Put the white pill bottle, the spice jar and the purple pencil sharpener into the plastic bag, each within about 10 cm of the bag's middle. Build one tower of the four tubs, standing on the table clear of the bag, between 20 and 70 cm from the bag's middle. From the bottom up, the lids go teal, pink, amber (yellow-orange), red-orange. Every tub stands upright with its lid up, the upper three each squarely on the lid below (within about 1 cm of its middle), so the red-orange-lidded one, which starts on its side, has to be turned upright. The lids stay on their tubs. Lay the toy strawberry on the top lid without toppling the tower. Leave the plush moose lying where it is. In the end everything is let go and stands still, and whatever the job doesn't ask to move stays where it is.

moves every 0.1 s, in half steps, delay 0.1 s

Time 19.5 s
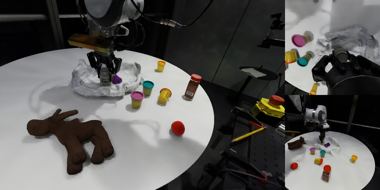C535 R475578378504600501406503533045e566455329

R480518502496502509490
R484518501497502507490
R490514502
R494508501
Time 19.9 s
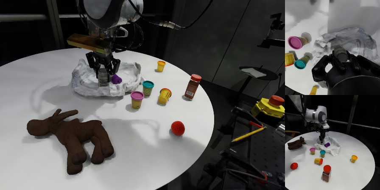C535 R473579378501600500406501535045e566456329

hold
hold
R500494500
R502496500
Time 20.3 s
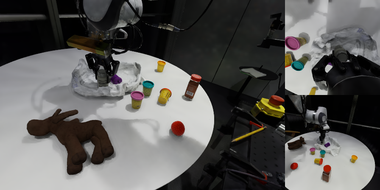C535 R472580378500600500406500535045e566457329

R504498499
R504498499
R504498499
R504498497
R504498497
R504498497
R504498497
R504498497
R504498497
R504498497
R504498497
R504498497
R504498497500500498537
R504498497500500498537
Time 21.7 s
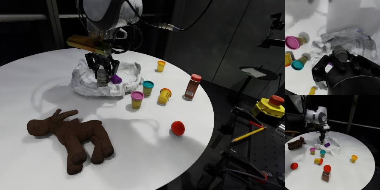C535 R472580378500600500406500534045e566457329

R504498497500500498537
R504498499500500500530
R502498500500500500522
R502498500500500500514
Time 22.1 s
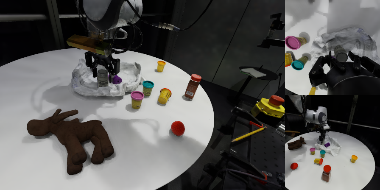C535 R473580378500600500406500534076e566457329

R502500500500500500506
hold
hold
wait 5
R500482500
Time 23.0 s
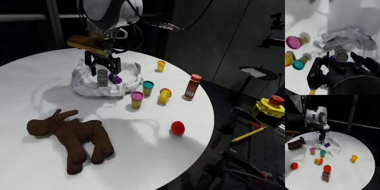C535 R473580378500600500406500534083e566457329

R500464500
R502424500
R508392499
R536378499
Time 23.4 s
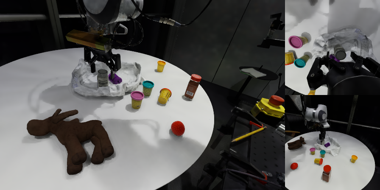C535 R472573378500600500406500535083e568452328

R563376498500502498500
R614408499500506498500
R655440500498508498500
R685470500498510498500
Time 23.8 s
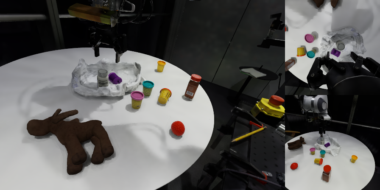C535 R483557379501600500407501537083e576439326

R695486500498510502500
R697492498501510504500
R692492495501510506500
R688488492501510506500
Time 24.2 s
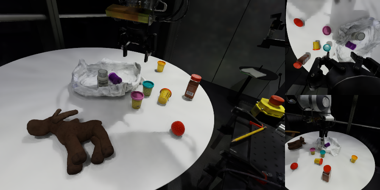C535 R512556381503600499409504542083e590425323

R684484492503510507500
R680482497503510507500
R679482499503510507500
R675482502503510507500
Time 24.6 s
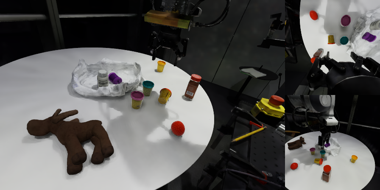C535 R540556380504600498412504547083e604416319

R672482505505510507500
R648492507505508507500
R628500511507506507500
R582510513507502505500
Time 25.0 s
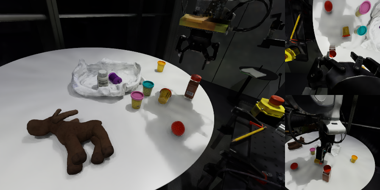C535 R566556379502600496415504553083e616411315

R544518516509500504500
R512512520509498502500
R496506523509498502500
R491500526507496503500
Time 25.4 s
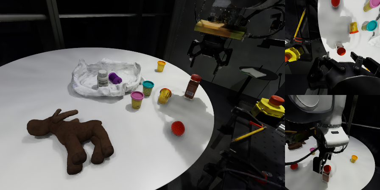C535 R573558377501600497416503554083e620410313

R487498529506496501500
R487496531506498501500
R487496531506498501500
R489498528506498501500
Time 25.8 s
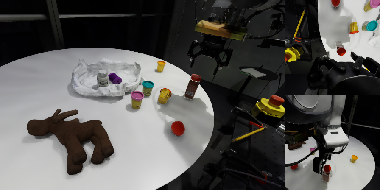C535 R572558378500600498416502554083e620410313

R492500524
R497504517
R500506510
R501506506
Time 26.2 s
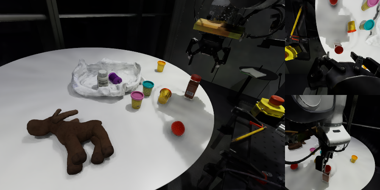C535 R571557381500600500415500553083e619410314

R500504502
hold
hold
hold
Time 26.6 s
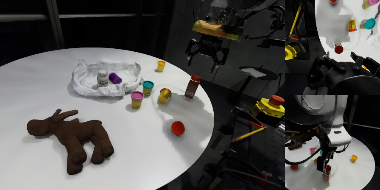C535 R571558381501600500415501553083e618410315

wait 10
R500512500
R500526500
R500540500
R500556500
R500560498
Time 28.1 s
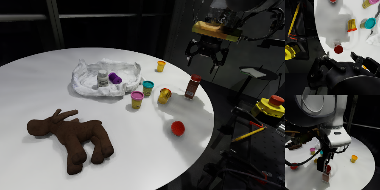C535 R571560382500600501415500553083e617411316

R499558496
R497544496
R496530499
R496518501
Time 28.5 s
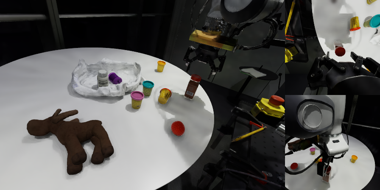C535 R572566381501600501416501554083e613413319

R494512501
R494510501
R494510501
R496510501498498502460
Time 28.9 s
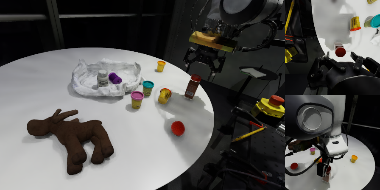C535 R572567381500600500416500554083e612413320

R496508503498498500460
R498506502500500500460
R500504502500500500460
R500500502500500500460
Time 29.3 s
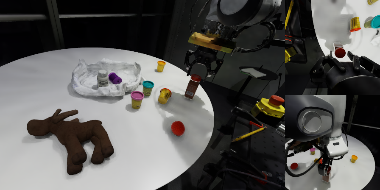C535 R571568381500600500415500553053e611414321

R500498500500500500460
R500498500500500500460
R500498498500500500460
R500498498500500500460
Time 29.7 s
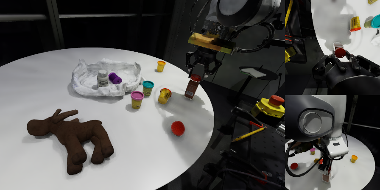C535 R571568382500600500415500553043e611414321

R500498498500500500460
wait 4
R500480498
R498462498
R474430501500492500490
R450400503500482500490
